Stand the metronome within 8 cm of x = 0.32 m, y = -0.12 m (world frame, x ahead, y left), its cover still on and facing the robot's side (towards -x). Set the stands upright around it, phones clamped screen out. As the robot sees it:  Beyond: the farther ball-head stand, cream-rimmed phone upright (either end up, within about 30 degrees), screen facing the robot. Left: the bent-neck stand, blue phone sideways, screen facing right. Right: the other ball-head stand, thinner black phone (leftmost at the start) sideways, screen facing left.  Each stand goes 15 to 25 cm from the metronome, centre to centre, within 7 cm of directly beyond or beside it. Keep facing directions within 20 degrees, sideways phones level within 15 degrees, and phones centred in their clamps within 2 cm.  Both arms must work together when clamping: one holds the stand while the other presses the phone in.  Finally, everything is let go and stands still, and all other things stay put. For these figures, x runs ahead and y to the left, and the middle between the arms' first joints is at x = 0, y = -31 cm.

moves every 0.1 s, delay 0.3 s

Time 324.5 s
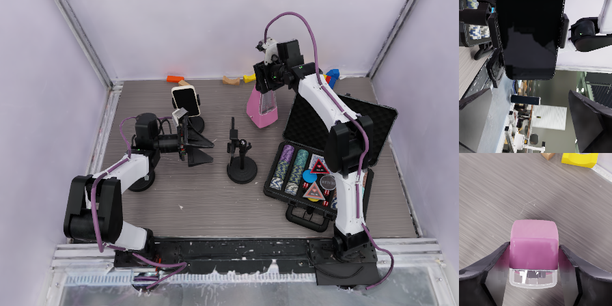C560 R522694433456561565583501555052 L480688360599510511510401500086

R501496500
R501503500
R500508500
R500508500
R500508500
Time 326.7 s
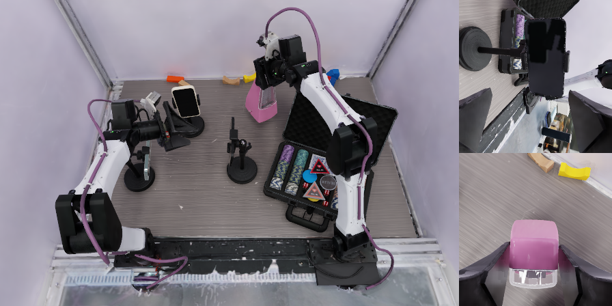C560 R521688432454558567583500556052 L464684373585534540540409492086

R467484472500499501490 L471479518512488513500
R475484476 L475478515512490511500
R474484473 L474478515512490511500
R475486472500502501490 L473480514512489512500
R473488468 L469480516512488513500
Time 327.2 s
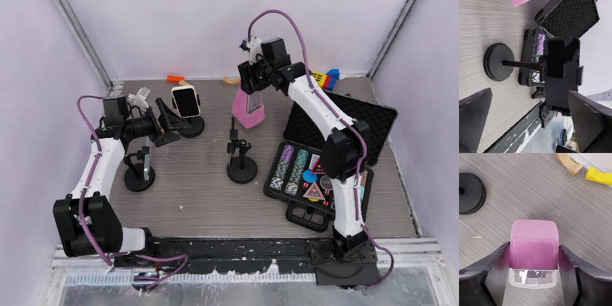C560 R507686425450559564579501561052 L457684378575542551553415492086

R480485474501503500490 L473479514512489511500
R477486471501503501490 L472478515512489511500
R477484472501504501490 L471479515512489512500
R475486470501506501490 L467479517513488514500
R481485475501506501490 L471478514512490512500
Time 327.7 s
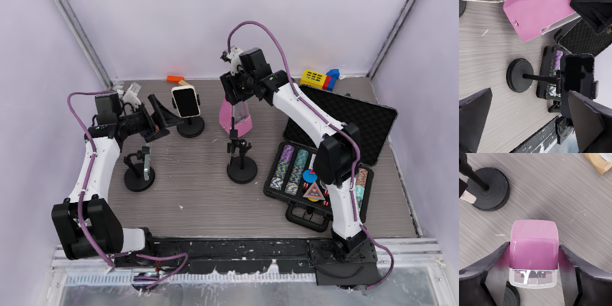C560 R493688414449561560577501564052 L449684382563548561564424493086

R480485473501507502490 L470478514512489512500
R480485472500508502490 L468477514513489513500
R478485471501510501490 L465477516514487514500
R484485476501509501490 L469476515513489513500
R481484475501510502490 L468475515514489513500
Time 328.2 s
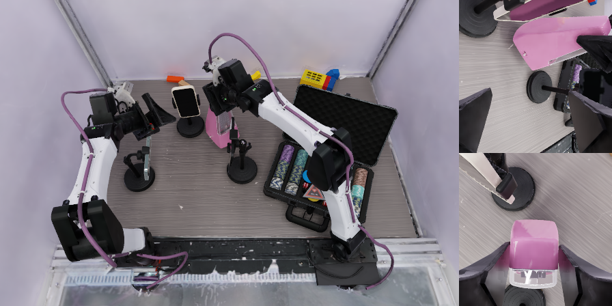C560 R482688406450562561578501563052 L442685385552552568573432496086

R481482476502513503490 L467477516514488514500
R478482475504515504490 L462477517514487515500
R483486482504514503490 L468477515514489513500
R483494478503517502490 L464479515513488515500
R483498478503521502490 L461480516514486516500
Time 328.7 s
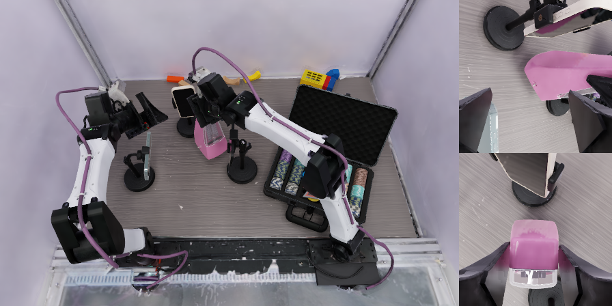C560 R471687394454562564581501558052 L433686388537554575582442501086

R487500481503522502490 L461482515513486516500
R490505480503524501490 L469482512512489512500
R493508479503525501490 L478482508510492508500
R499508484503527500490 L484482505509495505500
R503509486504527500490 L487482504508496504500
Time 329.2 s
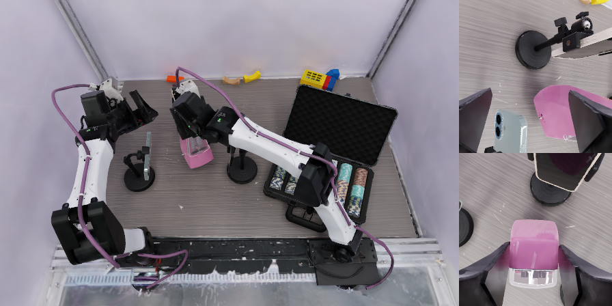C560 R460686383461559571588502547052 L424686393520553582589455507086

R508513490503526499490 L489482503508496503500
R513516494503525499490 L490482503507496503500
R516511500504520498490 L492484502507497502500
R518512504504516496490 L494488502505498501500
R518510506504512494490 L497494502
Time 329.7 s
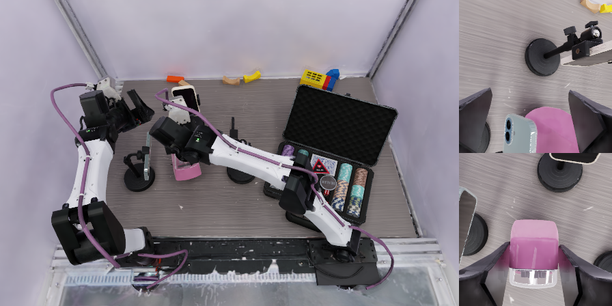C560 R453691373474558577596505528052 L421685394515552584591459509086

R516510507504510493490
R515513506503508492490 L501503500
R515512505503507492490 L501503500
R515508504503507492490 L501503500
R515505504504507493490 L501503500
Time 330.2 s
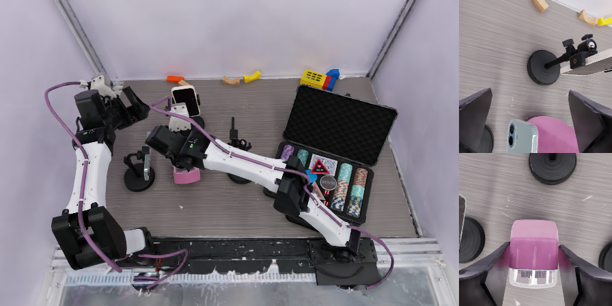C560 R454696372482559579598505519052 L419680394512547588591460508086

R515506505504507493490 L501503500
R515507504504506493490 L501503500
R515506504504506493490 L501503500
R515506504504506493490 L501503500
R515506504504506493490 L501503500
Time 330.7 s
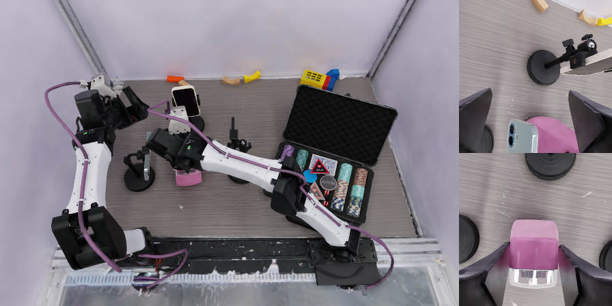C560 R454700372484560578598503518052 L419680394512546588591460508086

R515506504504506493490 L501503500
R515506504504506493490 L501502500
R515506504504506493490 L501502500
R514507503503505493490 L501502500
R511506502502503494490 L501502500
R508505501501502495490
R504503500500501497490
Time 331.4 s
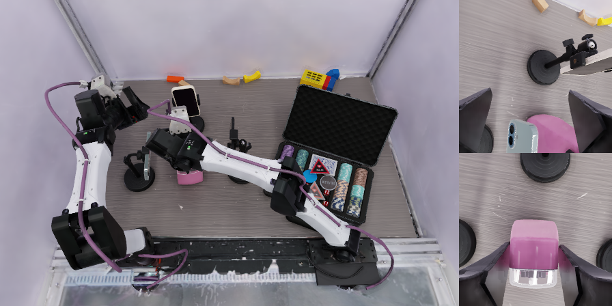C560 R455700373487559580599501515052 L419681394512547588591460509086

R502503499
R502503499
R502503500
R501503500
R501503500
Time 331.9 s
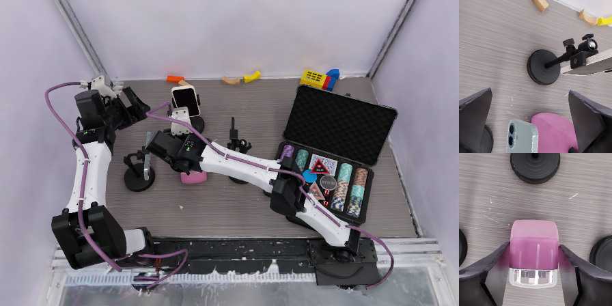C560 R457700374491557582599498512052 L419681394512547587591460509086

R501503500
R501502500
R502503500
R502503500
R502503499
R501501499499499499535
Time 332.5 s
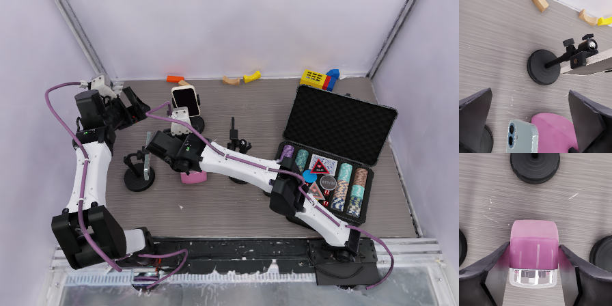C560 R457700374492557582599497512052 L419681394512547587591460509086

R501499499500499499535
R501499499500499500533
R498499498
R497499498498499502500
R497500498498499502500
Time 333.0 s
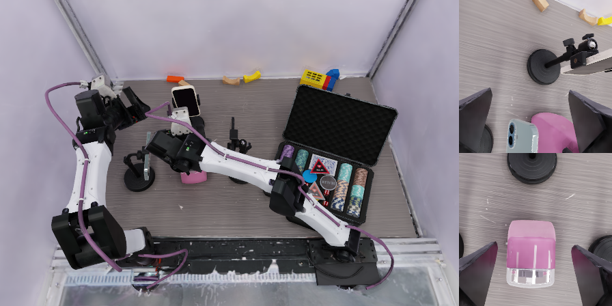C560 R458700374493557582599495512084 L419681394512547587591460509086

R497500498498498502500
R495499498498498503500
R495495495499498504500
R496490492499497504500
R497481486499496506500
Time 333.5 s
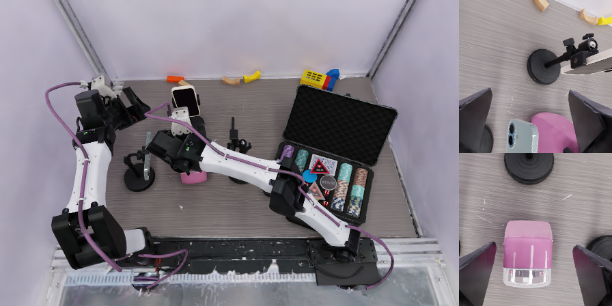C560 R458700374494557582599494512086 L419681394512547587591460509086

R498471481500495507500
R499454473501494509500
R498440468502493512500
R499430467503493515500
R503429469502493515500
R506431471502494515500
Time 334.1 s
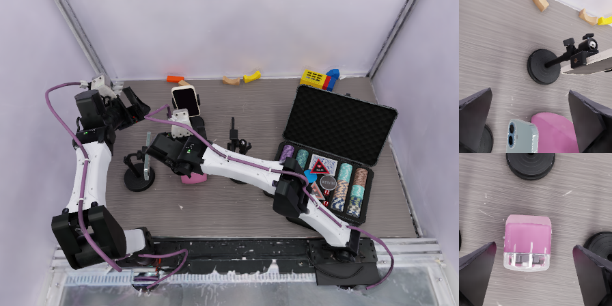C560 R458694369490556582599496515086 L419681394512547587591460509086

R507434473502494514500
R505454479501495510500
R503470485500496507500
R502482491499498505500
R501488495499498504500
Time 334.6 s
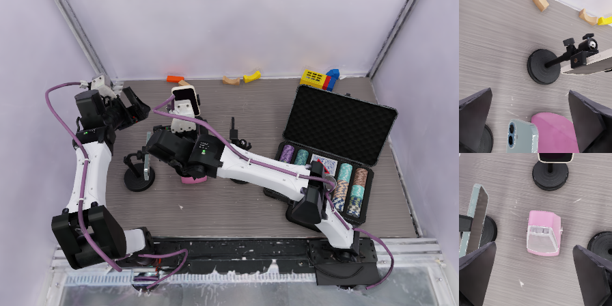C560 R459673360477549584597510521086 L419681394512547587591460509086

R501488495499498504500
R501487495499498504500
R501488495499498504500
R501488496499499504500
R500491497
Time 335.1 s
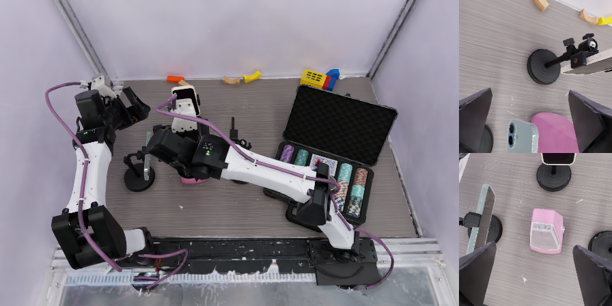C560 R459670359475549584597511522086 L419681394512547587591460509086

R499496498
R498501499
R498502499
R498502500
R499502500
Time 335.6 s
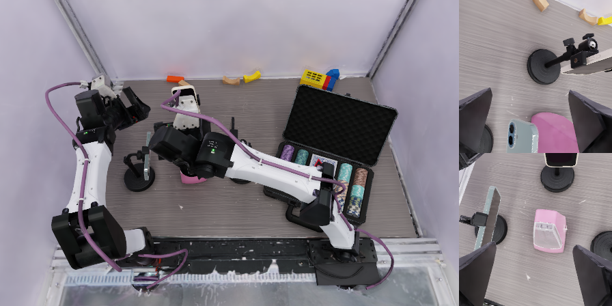C560 R460667358472548583596515523086 L419681394512547587591460509086

R499502501
R499505501
R499505501
R499505501
R499505501
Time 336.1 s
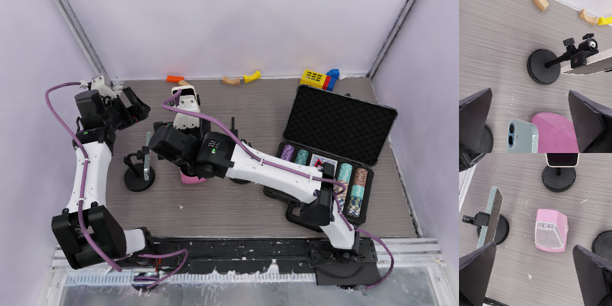C560 R460666357472548583596516523086 L419681394512547587591460509086

R499505501
R499505501
R499504501
R499504501
R499504501
R499504501
R499504501
R499504500
R499503501
hold
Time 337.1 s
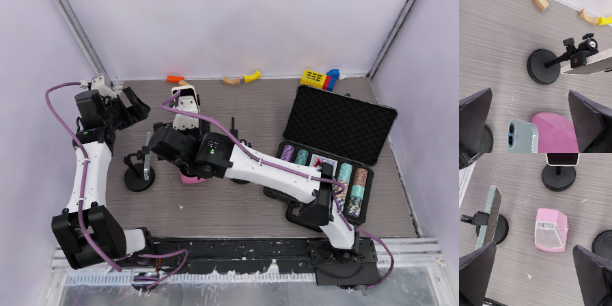C560 R460667357472548583596515523086 L419681394512547587591460509086

done
